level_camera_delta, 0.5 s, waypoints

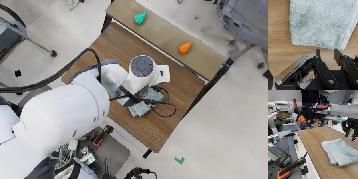R 75 857 281, 14 98 16, -74 0 67, 35. Camera 948, 0 96 28, 100 0 0

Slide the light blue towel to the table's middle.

R462513460500497500501
